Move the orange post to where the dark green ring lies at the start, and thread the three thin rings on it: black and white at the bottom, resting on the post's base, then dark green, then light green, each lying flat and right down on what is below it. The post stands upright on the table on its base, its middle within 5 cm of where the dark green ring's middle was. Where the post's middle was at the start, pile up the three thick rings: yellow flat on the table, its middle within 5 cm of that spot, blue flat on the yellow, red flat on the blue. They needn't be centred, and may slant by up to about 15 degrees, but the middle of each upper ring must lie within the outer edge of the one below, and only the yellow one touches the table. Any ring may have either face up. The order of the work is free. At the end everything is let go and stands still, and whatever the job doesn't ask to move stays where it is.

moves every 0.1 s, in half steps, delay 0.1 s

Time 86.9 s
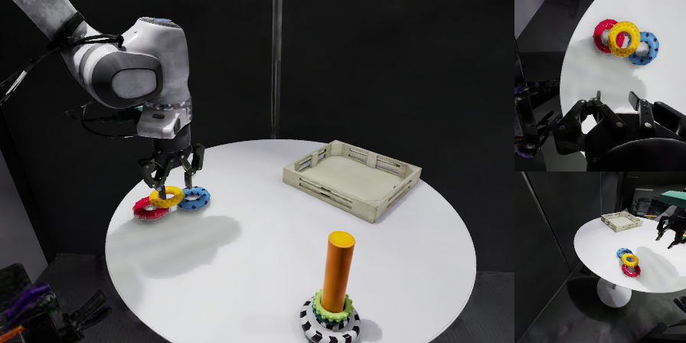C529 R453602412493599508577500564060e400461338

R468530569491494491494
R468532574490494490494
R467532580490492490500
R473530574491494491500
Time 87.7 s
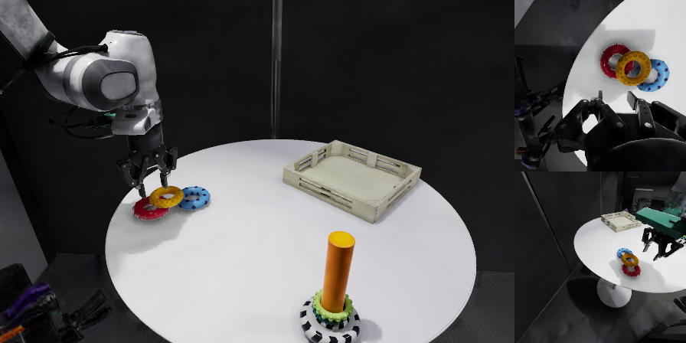C529 R438609424498600501573501568054e397465347

R498522549
R499518547
R500516546
R500516546
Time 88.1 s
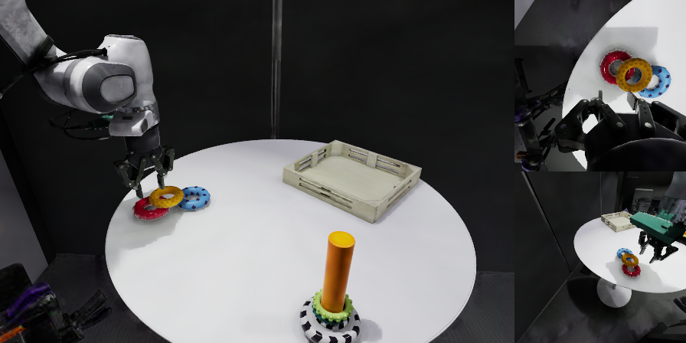C529 R435611426498600500573501568054e396466349

R501516544
R501516544
R505514541
R508512539
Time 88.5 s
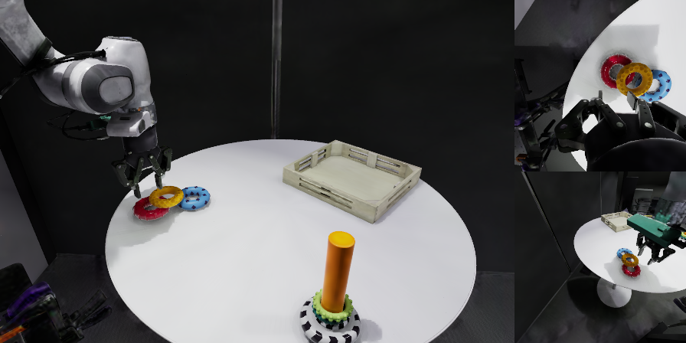C529 R433612428498600500573501568054e396467351

R510510535
R514510533
R511508529
R511506522
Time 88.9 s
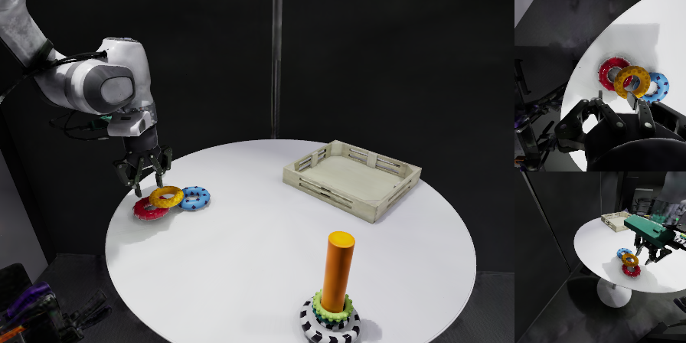C529 R434612431499600500573501568054e396468352

R508504511
R505500503
R502498496
R500496496
